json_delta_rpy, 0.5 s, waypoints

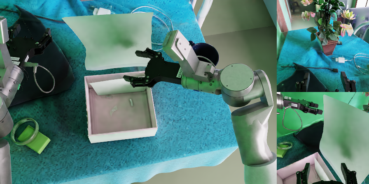R 493 -30 221, 38 84 -39, 91 -41 2, 70. L 576 228 251, 95 -14 -26, -15 -99 1, 70. Camera 149 3 852, 39 -6 -92, -2 -100 5

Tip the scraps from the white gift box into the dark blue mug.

{"right": {"position": {"x": -71.0, "y": -29.2, "z": -23.8}, "rotation": {"roll": -9.8, "pitch": 3.2, "yaw": 12.2}, "grip": 0.79}}
